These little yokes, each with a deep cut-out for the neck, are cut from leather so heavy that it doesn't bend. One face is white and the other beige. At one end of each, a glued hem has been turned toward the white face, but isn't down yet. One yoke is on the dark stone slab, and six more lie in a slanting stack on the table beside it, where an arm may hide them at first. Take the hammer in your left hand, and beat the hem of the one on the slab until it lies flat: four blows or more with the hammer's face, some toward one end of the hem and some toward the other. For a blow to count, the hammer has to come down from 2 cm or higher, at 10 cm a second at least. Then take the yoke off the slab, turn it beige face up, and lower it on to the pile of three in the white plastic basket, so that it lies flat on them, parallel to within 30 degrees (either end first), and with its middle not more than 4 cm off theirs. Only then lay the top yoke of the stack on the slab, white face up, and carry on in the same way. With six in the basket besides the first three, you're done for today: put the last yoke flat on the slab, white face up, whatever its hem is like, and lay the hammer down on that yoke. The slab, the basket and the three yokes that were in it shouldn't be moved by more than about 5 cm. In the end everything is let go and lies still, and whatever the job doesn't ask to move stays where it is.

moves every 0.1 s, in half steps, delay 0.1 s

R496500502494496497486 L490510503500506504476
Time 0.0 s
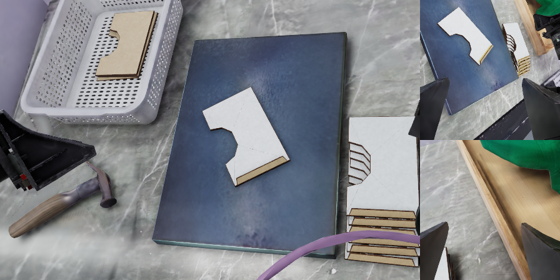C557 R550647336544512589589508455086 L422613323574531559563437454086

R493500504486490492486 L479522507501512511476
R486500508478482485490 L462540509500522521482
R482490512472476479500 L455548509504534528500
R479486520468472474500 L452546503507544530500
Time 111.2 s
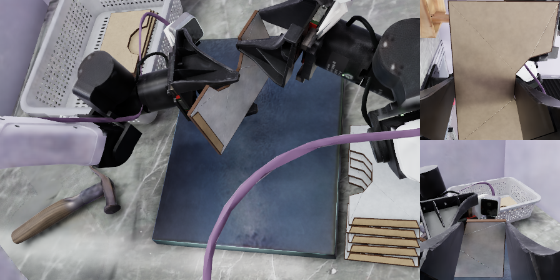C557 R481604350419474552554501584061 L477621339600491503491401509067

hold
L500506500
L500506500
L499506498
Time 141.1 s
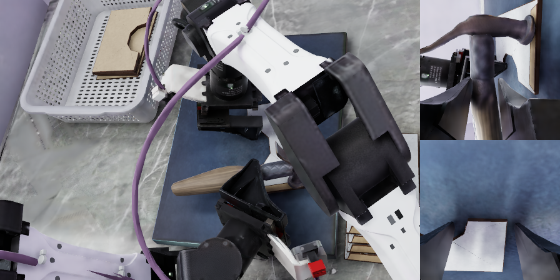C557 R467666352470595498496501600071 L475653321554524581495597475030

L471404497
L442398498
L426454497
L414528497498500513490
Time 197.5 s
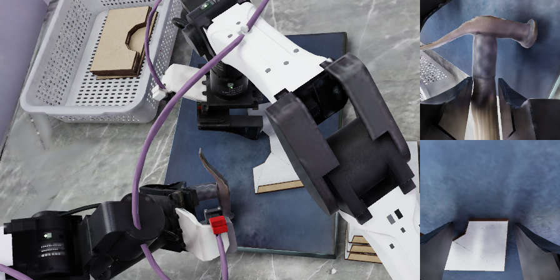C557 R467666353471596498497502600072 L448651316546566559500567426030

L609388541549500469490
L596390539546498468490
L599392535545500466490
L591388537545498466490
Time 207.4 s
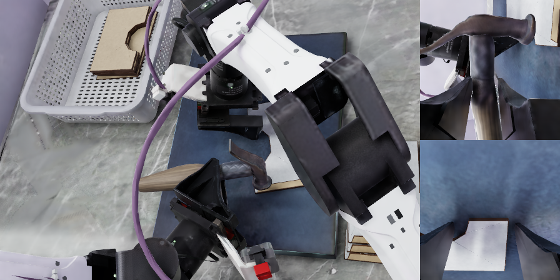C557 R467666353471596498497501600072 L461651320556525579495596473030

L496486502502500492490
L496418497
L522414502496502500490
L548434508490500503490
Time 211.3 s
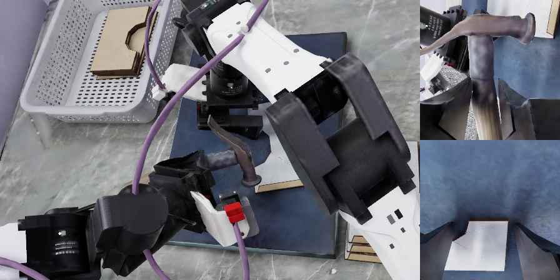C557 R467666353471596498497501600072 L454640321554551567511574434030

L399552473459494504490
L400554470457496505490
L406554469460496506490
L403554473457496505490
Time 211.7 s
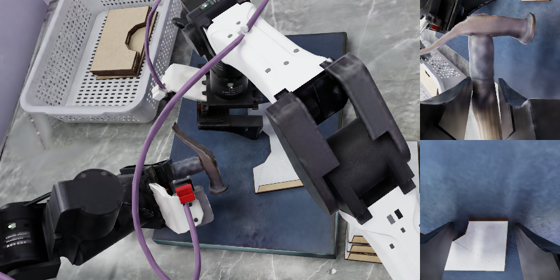C557 R467666353471596498497501600072 L441642321552561560517562423030

L404556475455498504490
L410558476455500506490
L411558478455502504490
L417558477454508503490
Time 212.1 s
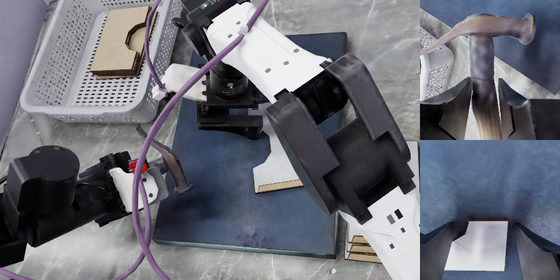C557 R467666353471596498497501600072 L427645323548569554526548416030

L426554477455510502490
L427548478456510499490
L436542475455516497490
L449534478458518493490
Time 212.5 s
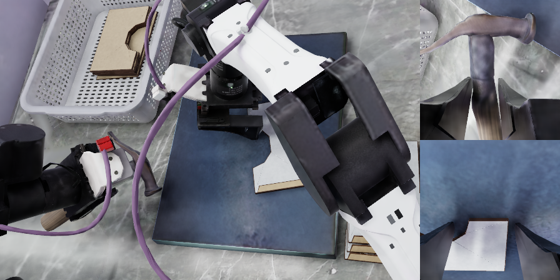C557 R467666353471596498497501600072 L411651325544579543533530411030

L447526486459516491490
L449520487458516486490
L456518483462516484490
L454522482459514484490
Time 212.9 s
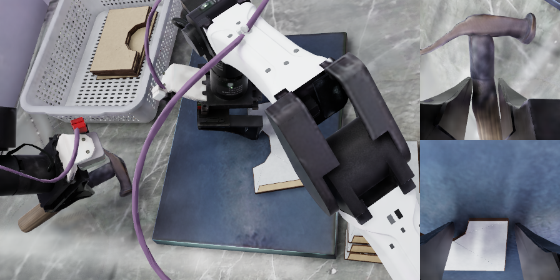C557 R467666353471596498497501600072 L397654329542585530538513409030

L457526476456514483490
L468522474460514481490
L479532470460510481490
L498536462463510479490
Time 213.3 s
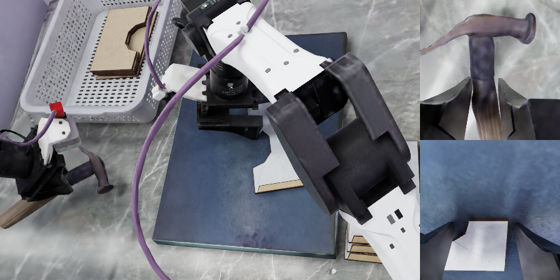C557 R467666353471596498497501600072 L386659332543589518540499408030

L508538461463508479490
L516526459471508480490
R500502500 L522518461478506480490
R500504500 L527514462483506482490
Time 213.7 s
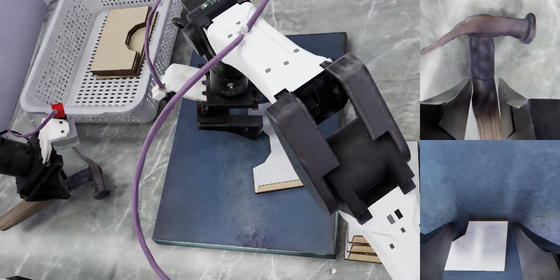C557 R467666353471596498497501600072 L384664332545589508539489409030

R500504500 L530518463483504482490
R500504500 L531522460483504482490
R500506500 L532522462483504482490
R500506500 L531524460483504482490
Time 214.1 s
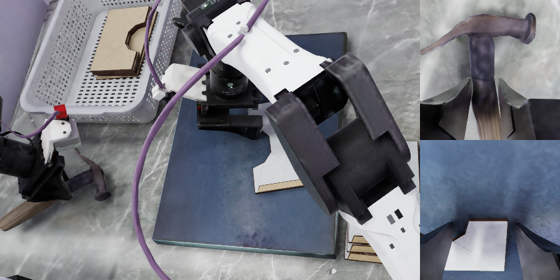C557 R467666353471596498497501600072 L383666333545589507539488409030

R500508500 L532526455481502481490
R502508499 L531524453481502481490
R501508497 L532520451483502482490
R503508496 L534514450483502482490
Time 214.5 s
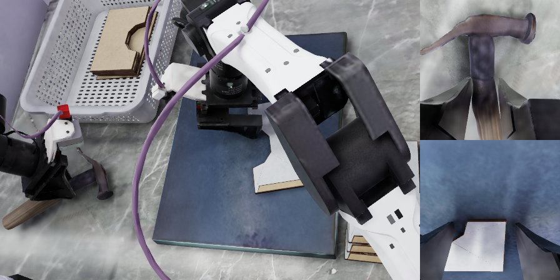C557 R466666353470595499497500600072 L383668333545589507539488409030

R503508496 L533512448483502482490
R504508495 L533510448481504483490
R503508496 L533510448481504483490
R503506496 L529508452482504485490
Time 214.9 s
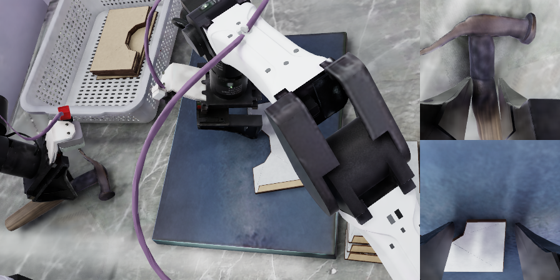C557 R467666353471596498497501600072 L385669332548588506538486409030

R501504497 L520504462487502489490
R501504497 L514500472489502492490
R501504497 L508498486493502495490
R501504497 L504496495
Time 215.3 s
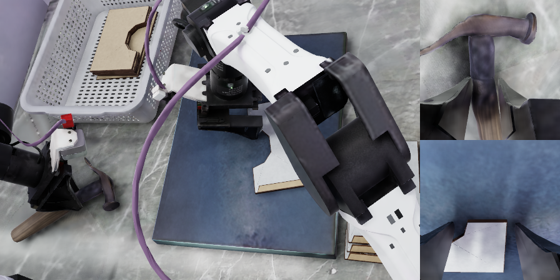C557 R467666353471596498497501600072 L387670327552586500537478409030

R501504497
R501504497 L498496505
R502504499 L499498507
R502504499 L498498508
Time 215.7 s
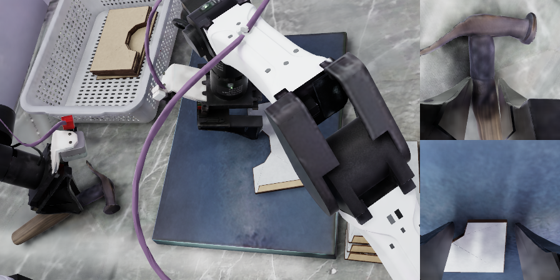C557 R467666353471596498497501600072 L387670326552585499536477410030

R502504499 L498498508
R501504497 L498498508
R501504497 L498496508
R501504497 L499498507
R502504499 L499498507
R501504497 L500500504
R501504497
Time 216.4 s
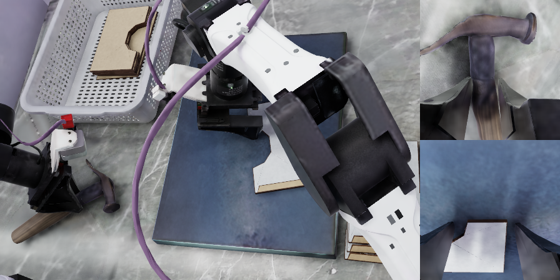C557 R467666353470596498497501600072 L387670327552585499536477409030

R501504497
R502504499
hold
R502504499498500501460 L499498503503500501540
R501506502498500501460 L499496503503500501540
R501506497497500499460 L498494501501500502540
R502506495497500499460 L497492499501500502520
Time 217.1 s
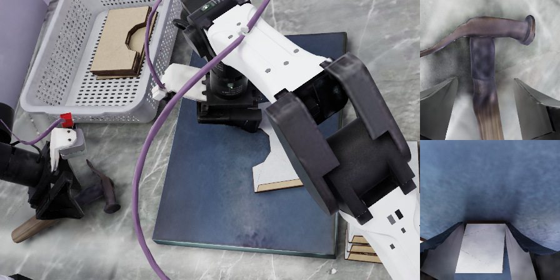C557 R466666354470595499496500600049 L388669328553585500536478409069

R502506495497500499460 L493478499498498501516
R502506495497500499460 L493462499496498500510
R500492496497500504490 L494436501487494493500
R500478496498502508490 L496420497480490488500
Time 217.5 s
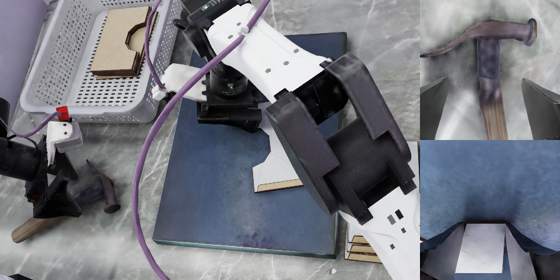C557 R466666354470595499496499600049 L387664331554584501536479409085

R500476496498502508490 L498438488478492489500
R500454496503506521490 L520448478467490481500
R500432496507510533490 L542454473457486476500
R502416495509514545490 L565450481452482471500
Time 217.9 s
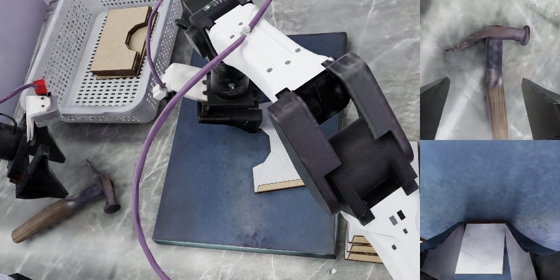C557 R467666352467594499497500600049 L388654334560580499539470413085

R498398505515518553490 L580450488454480470500
R488398520520516549490 L575462482459486475500
R484390529526514552490 L578466485459484475500
R481388531528514555490 L578464489459482475500
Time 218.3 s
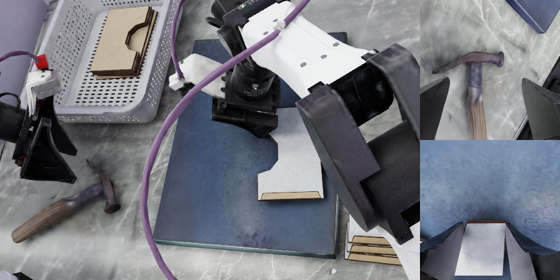C557 R471660349452587503505500600049 L398648336571570492539452422085

R484402525524512548490 L569468492465484478500
R489392526525514550490 L575464496464484476500
R488384532529514553490 L577462499462484475500
R487394526527512549490 L568468499466486480500
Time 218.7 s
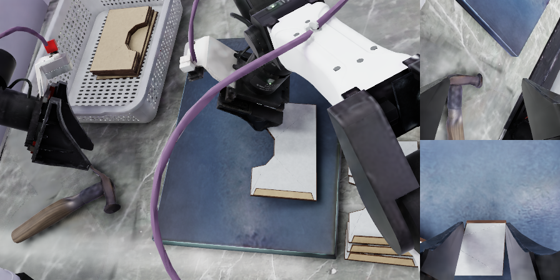C557 R472654348438577510513497599049 L408642337579560489538438432085

R489386526528512551490 L573466501463484479500
R488380529530512554490 L576464502463482477500
R488390525527510549490 L567468507468484479500
R491382525528512551490 L574468514469484476500
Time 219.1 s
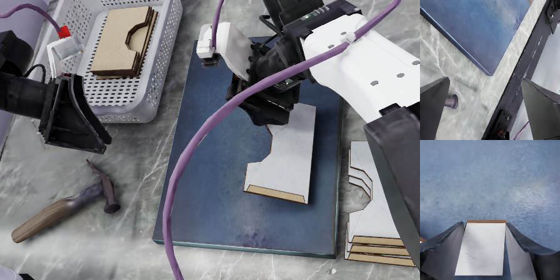C557 R474648348426565519522496598049 L419637338586549486534424445085

R492374527531512553490 L579468519469484476500
R492384523529510548490 L569474517474486478500
R496376525530510552490 L575472521474484478500
R496368525533510553490 L579470523470482475500
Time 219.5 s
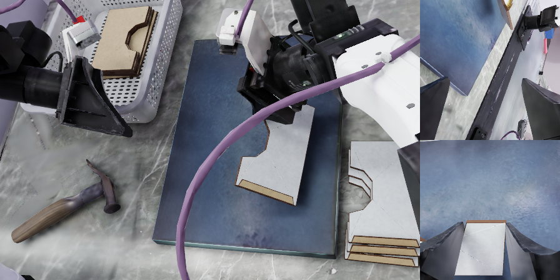C557 R475641348418550528530495595049 L429632340592538486529414458085

R496380523530508547490 L568476520474484478500
R500372521531510549490 L575472516473484476500
R502364520535510552490 L577460520477484474500
R502374517532508546490 L569458517483486477500
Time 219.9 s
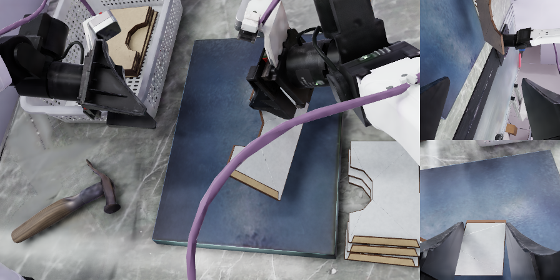C557 R476635348413533537538498592049 L440631343596526489523406476085

R506366515535510547490 L575450525484484475500
R507358517538512550490 L580446529483482473500
R508368511536510544490 L569452526487484475500
R512362509537512548490 L577448524485482472500
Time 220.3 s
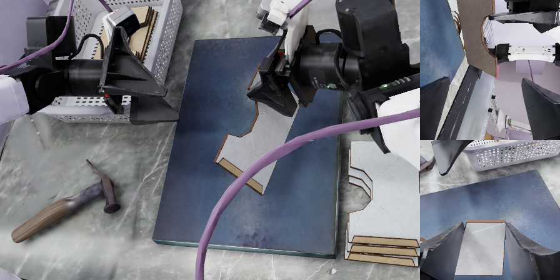C557 R477629348412515544545501589049 L450627345598516492515402490085

R513356511537512548490 L580450522485478472500
R514366508537512543490 L571466523484478475500
R515366508536514542490 L563482516486476478500
R518372508535514540490 L550486512489476481500
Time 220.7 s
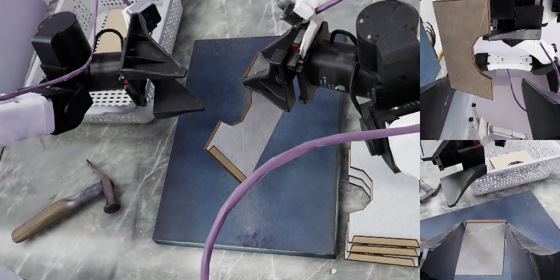C557 R478620348412497548547503588049 L460623345600505494505400501085

R520384507532516537490 L540486506496476484500
R524392510530516534490 L535490506497478486500
R520408512524516528490 L526494506499480489500
R519422515520514521490 L522500506501482493500
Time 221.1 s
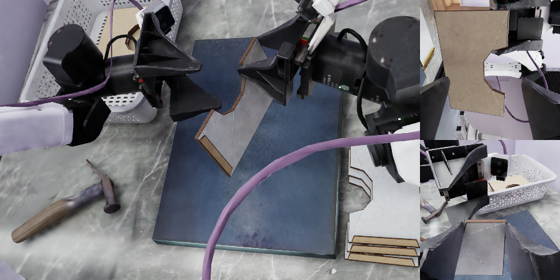C557 R479612347415484549549504587049 L465621344600499497499400505085

R518434515518512515490 L519502506502484495500
R517442514517512514490 L520504503504484495500
R515446515516512512490 L522506499503486496500
R515450515516512509490 L521506500503486496500
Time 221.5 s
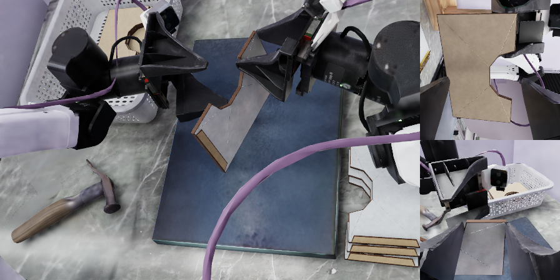C557 R479610348416480550550504586049 L467621343600498498498400505085

R514454513514510508490 L514508504503486496500
R510462510513508507490 L508508507503486496500
R506468506509504504490 L505508509504486498500
R502474504508502502490 L505508509504486498500
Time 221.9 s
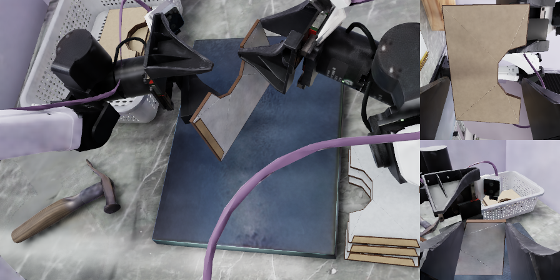C557 R481607349419475553554502584049 L469620343600498498498400505085

R498482501 L505508509504486498500
R498486501 L505510509504486498500
R497492499 L504506507504488498500
R499496498 L504500507505490497500
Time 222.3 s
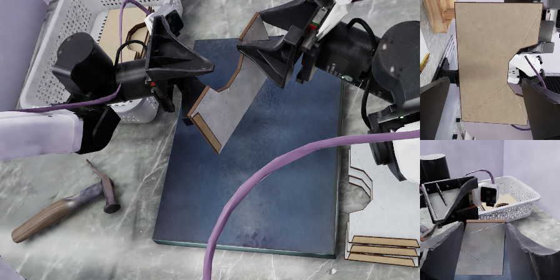C557 R481605350419474553555501584049 L469622343600498501498400506085

L502496508505494497500
L500496504
L501498502
hold
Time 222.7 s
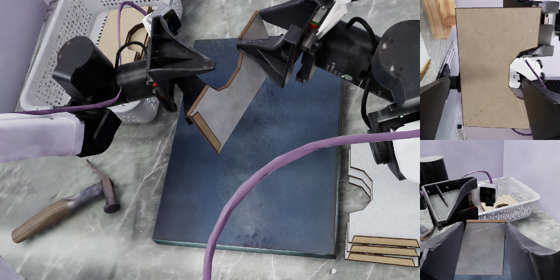C557 R481604350419474553555501584049 L469621344600497504496400504085

hold
hold
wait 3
L507504496496502497500
L512504493492504493500
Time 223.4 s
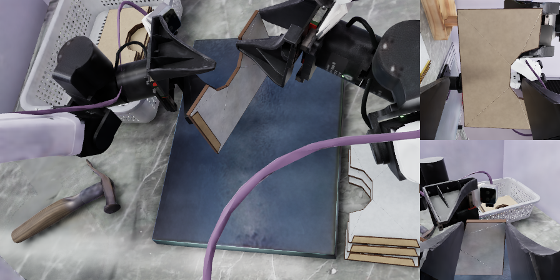C557 R481604350419473553555501584049 L469621344600497504496400503085

L516502491492504493500
L517496489494502494500
L515488490
L516484491
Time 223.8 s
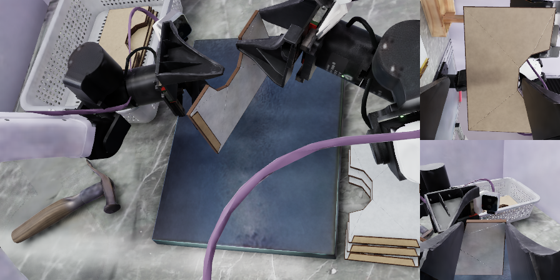C557 R481604350419473553555501584049 L472623342600495501495400506085

L514488492
L515488494
L510490497
L510490497
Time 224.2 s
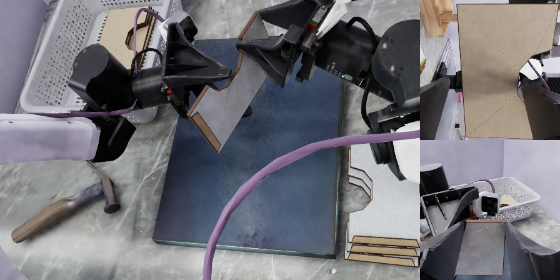C557 R481604350419474553555501584049 L475623340600494501494400506085

L511488496
L510488497
L505490497
L501490502
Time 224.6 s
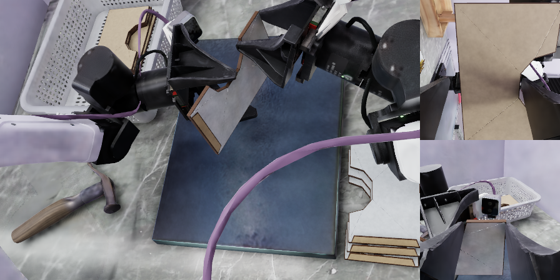C557 R481604350419474553554501584049 L476623339600494501494400506085

L497490504
L497490504
L497490504
L496490502
L498490501
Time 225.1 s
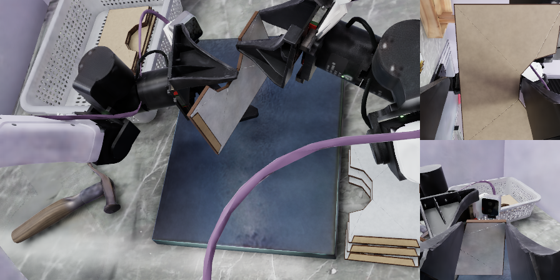C557 R481604350419474553554501584049 L476623340600494502494400506085

L498492501
L497492499
L497492499
L497492499
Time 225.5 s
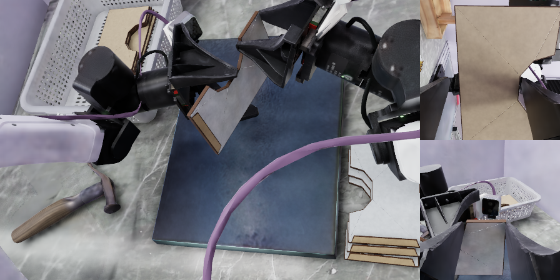C557 R481604350419474553554501584049 L476623340600494503494400507085

L497492499
L497494499
L498498501
hold
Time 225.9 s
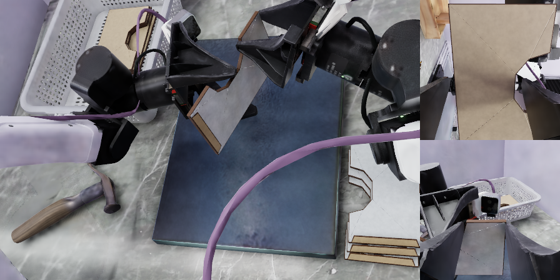C557 R481604350419474553554501584049 L476621339600494503493400506085

hold
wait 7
L502502499498500501460
L502502499498500501460
L500502500498500501460
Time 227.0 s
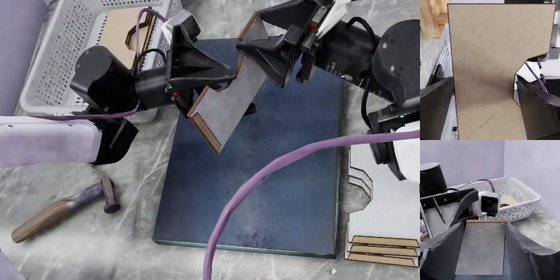C557 R481604350419474553554501584049 L476621339600494503493400506067

L500502500498500501460
L500502500498500501460
L500502500498500501460
hold
